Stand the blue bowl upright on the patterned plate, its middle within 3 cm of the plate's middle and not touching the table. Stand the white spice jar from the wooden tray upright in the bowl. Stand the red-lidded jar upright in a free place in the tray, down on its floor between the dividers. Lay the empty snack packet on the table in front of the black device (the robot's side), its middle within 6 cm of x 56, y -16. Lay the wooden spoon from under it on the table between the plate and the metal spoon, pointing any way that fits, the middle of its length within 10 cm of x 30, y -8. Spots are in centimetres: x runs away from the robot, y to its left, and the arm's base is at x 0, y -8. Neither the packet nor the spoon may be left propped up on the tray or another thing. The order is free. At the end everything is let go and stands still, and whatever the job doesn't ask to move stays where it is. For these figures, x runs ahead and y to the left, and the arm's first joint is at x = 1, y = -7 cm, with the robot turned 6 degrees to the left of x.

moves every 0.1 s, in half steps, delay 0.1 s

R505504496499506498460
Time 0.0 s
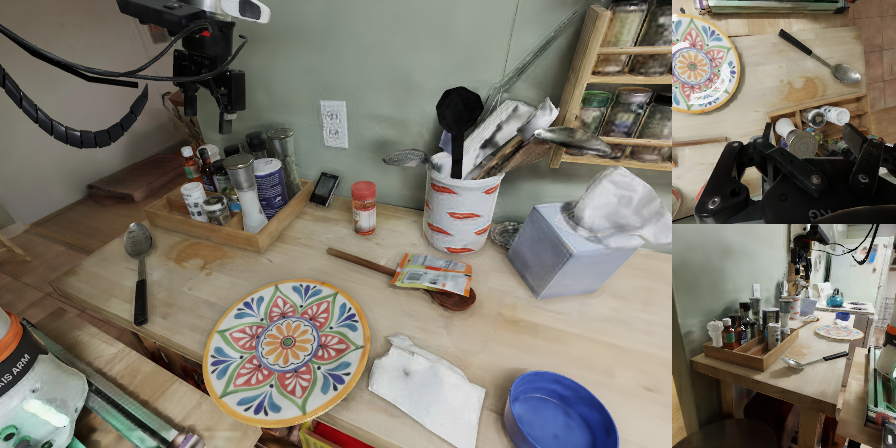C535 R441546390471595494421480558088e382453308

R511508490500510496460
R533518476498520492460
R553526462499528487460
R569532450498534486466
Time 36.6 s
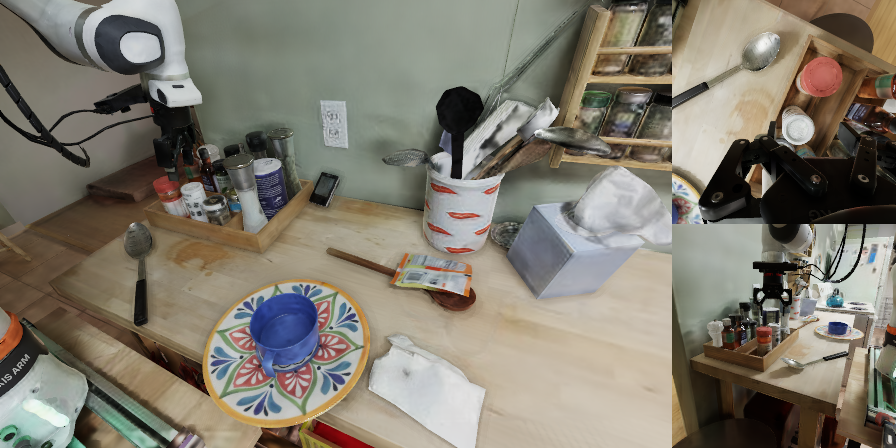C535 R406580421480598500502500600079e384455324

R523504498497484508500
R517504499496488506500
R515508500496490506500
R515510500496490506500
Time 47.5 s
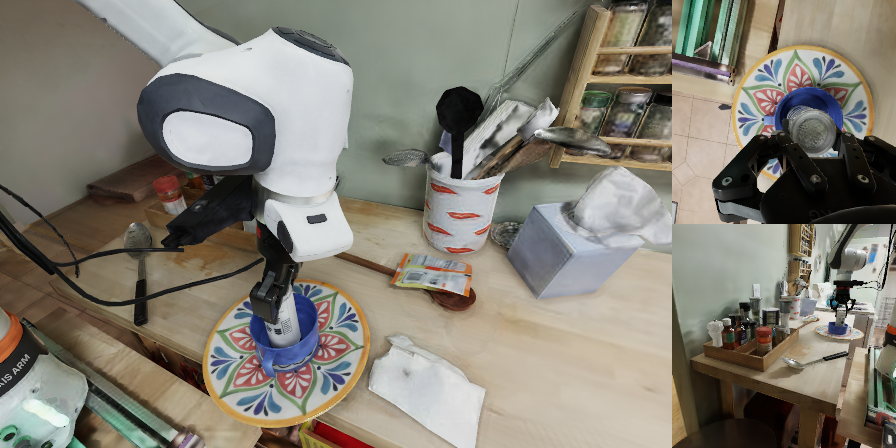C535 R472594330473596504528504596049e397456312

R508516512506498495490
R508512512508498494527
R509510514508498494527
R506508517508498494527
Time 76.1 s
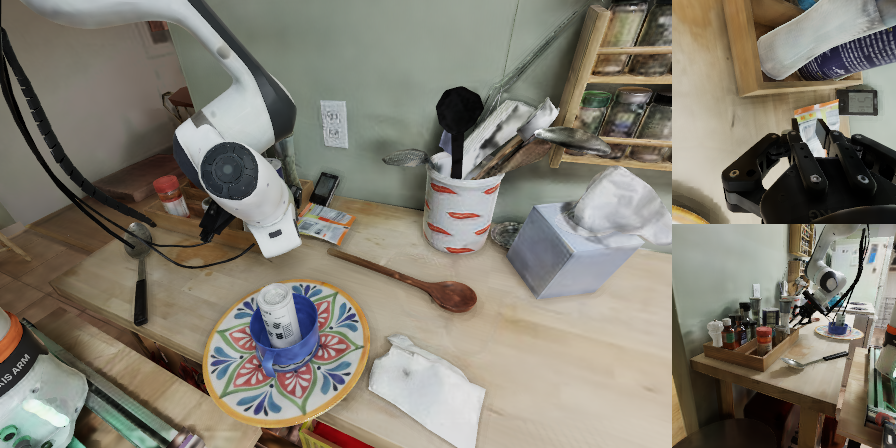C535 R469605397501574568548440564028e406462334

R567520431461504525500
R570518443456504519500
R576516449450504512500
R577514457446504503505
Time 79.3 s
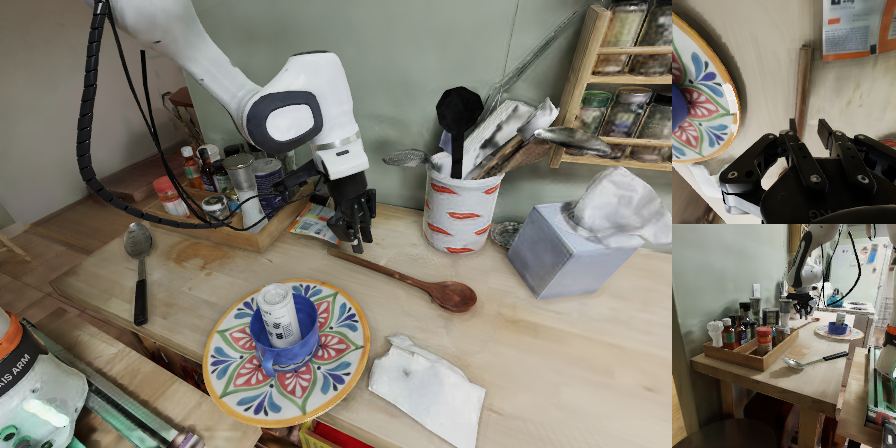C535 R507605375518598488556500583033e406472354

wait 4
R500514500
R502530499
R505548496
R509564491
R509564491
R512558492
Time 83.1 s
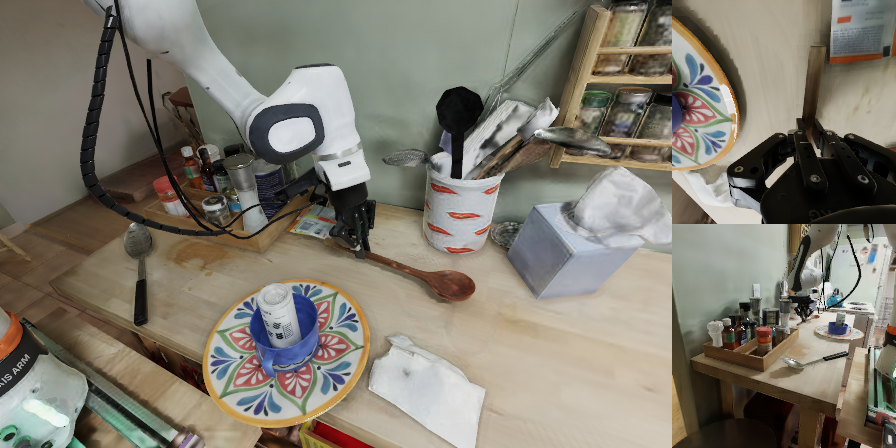C535 R506610375516598488556501583015e408474355

R507502501
R507502501
R507502501
R507502501
R507502501
R507502501
R507502501
R505502502
R504502500
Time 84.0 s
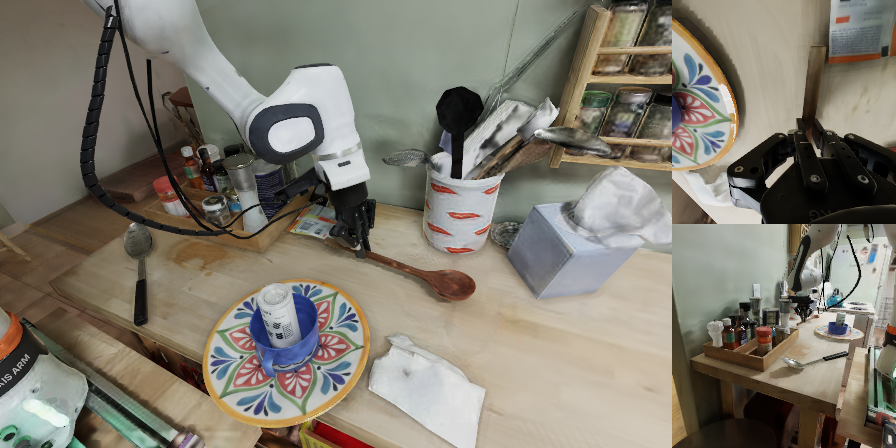C535 R507610375517598488556500583015e408474355

R504502500
R504502500
hold
hold
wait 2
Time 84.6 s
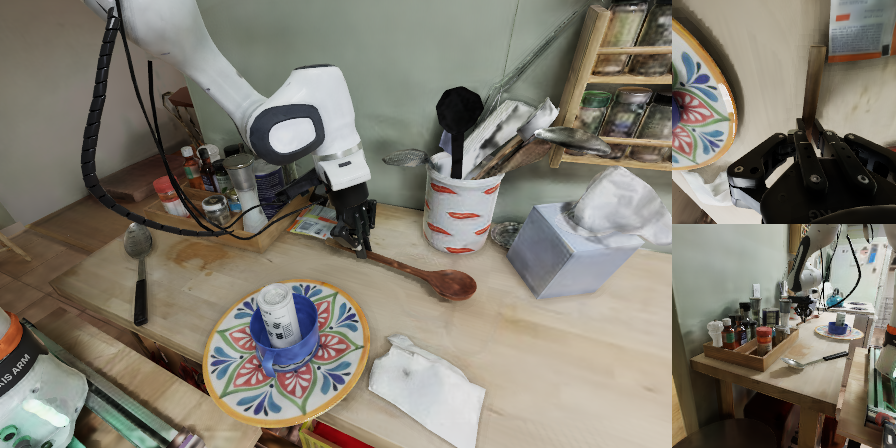C535 R507610375517598488556501583015e408474356

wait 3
R493484503500498500490
R488468508500494500490
R468436513501488502490
R445408519501480502490
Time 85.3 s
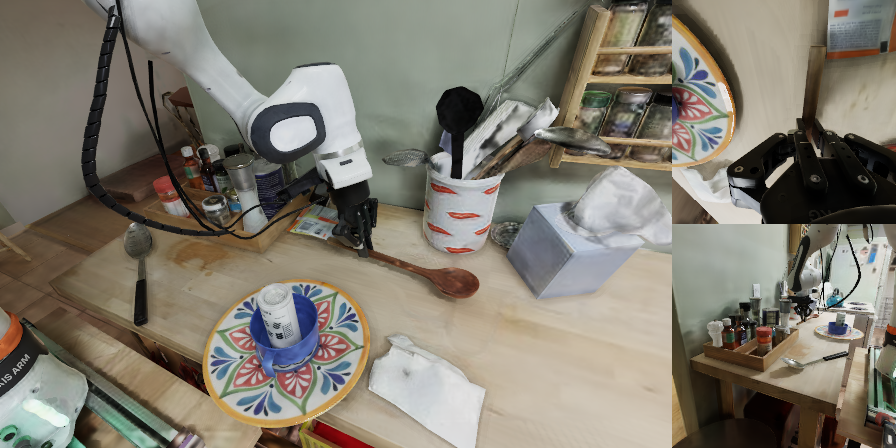C535 R509608375519597487554500584015e406473354

R413394517503478505490
R385392510505476506490
R370410501507478510490
R365428495508480512490
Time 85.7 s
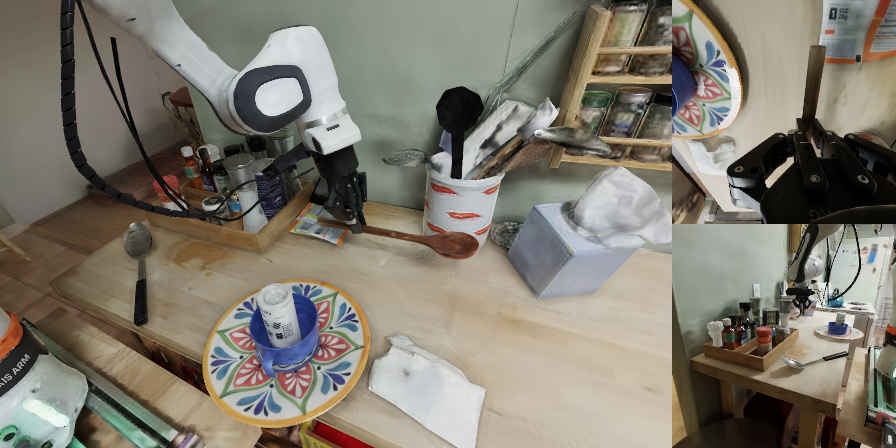C535 R504594378524596487545501589015e400466347

R363444491509482514490
R366452492509482514490
R367458494508482512490
R367460494510484511490
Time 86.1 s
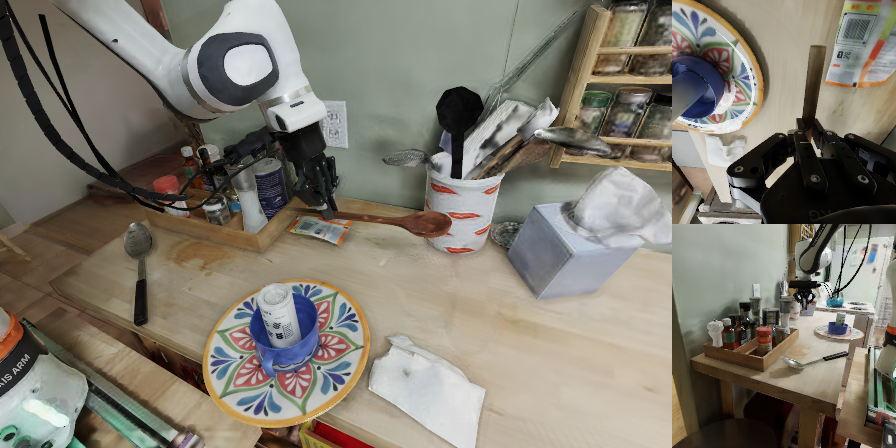C535 R491586377524596488536502593015e396458327

R366464496510484511490
R369466497509484509490
R374468495508486507490
R377470491505488506490
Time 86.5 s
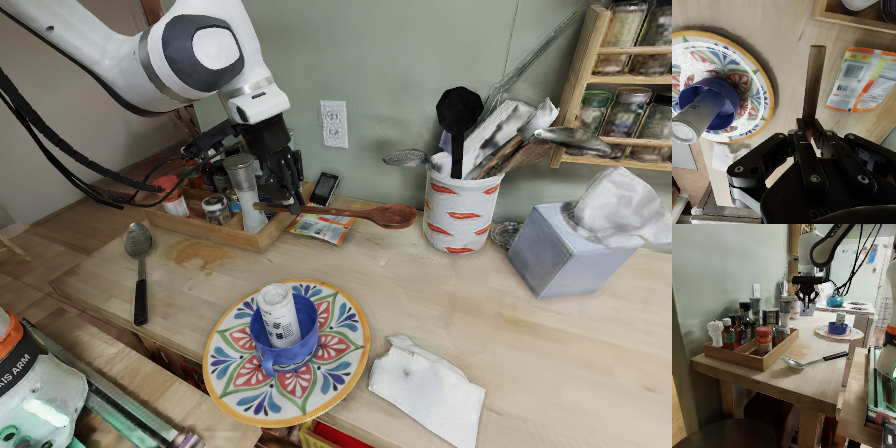C535 R474581378522597492528501596015e395455306

R379476491504490505490
R380478490504490503490
R380484490504492503490
R383488491502492504490
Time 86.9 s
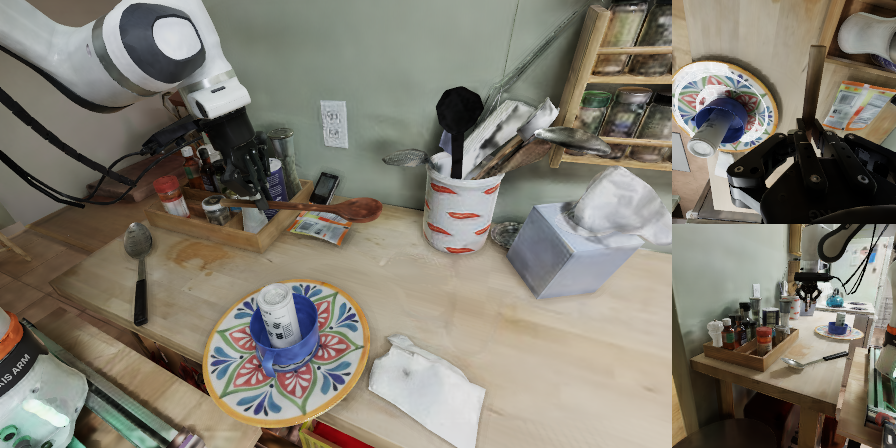C535 R461578378521598494524501597015e392456295

R386492492501494502490
R388496493
R389500494
R392506495
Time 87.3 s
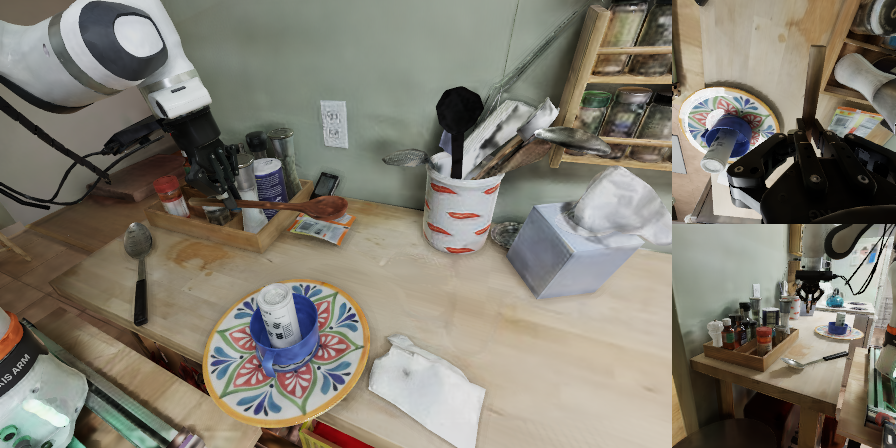C535 R444578380521598495521500598015e389457287

R394512499
R393518502
R392526509
R391534513
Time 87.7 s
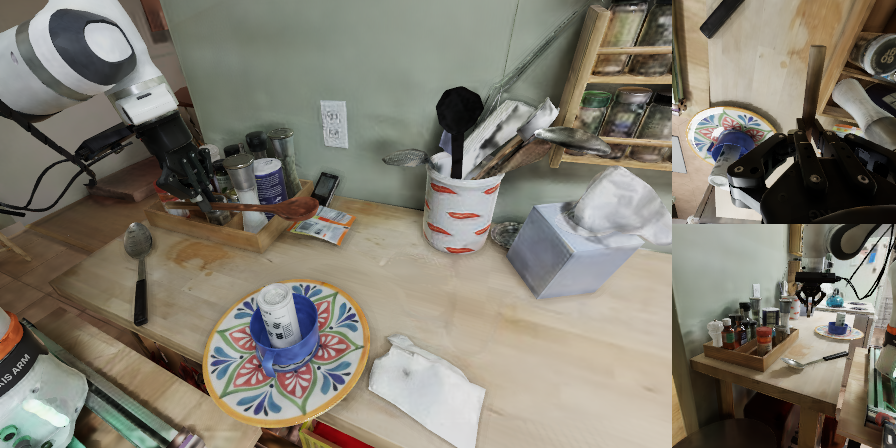C535 R433579381523597495521500598015e388458285

R400546518501504506490
R408558521501504506490
R422574521500504504490
R432586521500504504490
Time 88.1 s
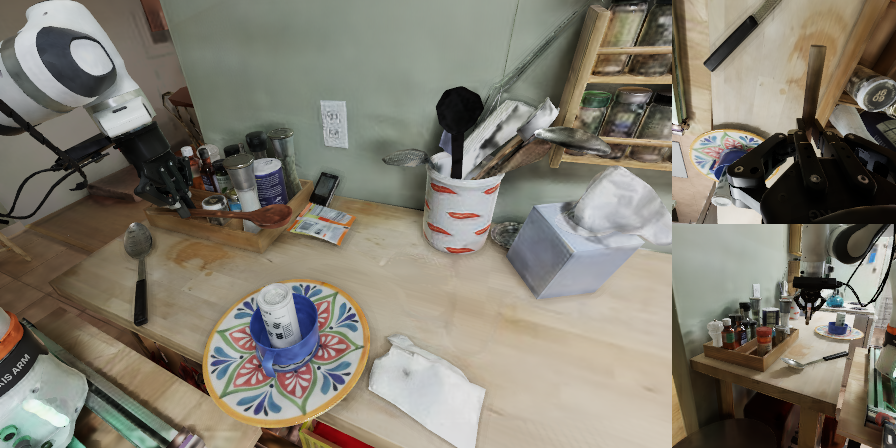C535 R420586385522597496522499598015e388456291

R448596516
R460602510
R475606503
R486608498
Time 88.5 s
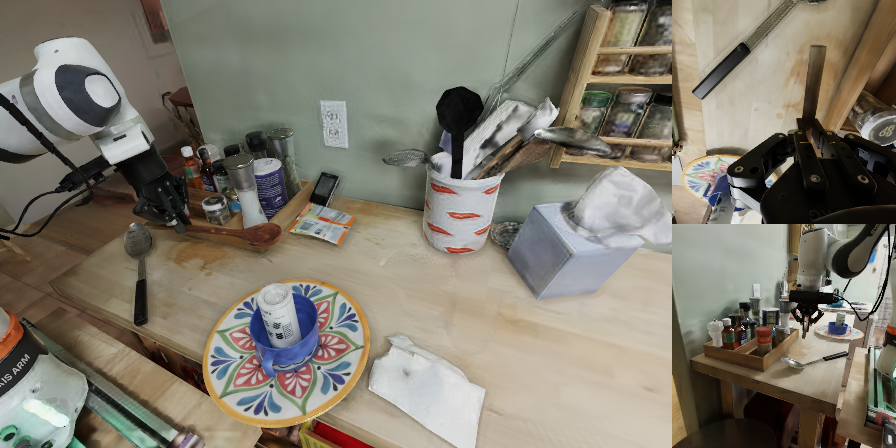C535 R414598387520598497523498597015e387454306

R491600495
R497590495
R501572497
R503556501
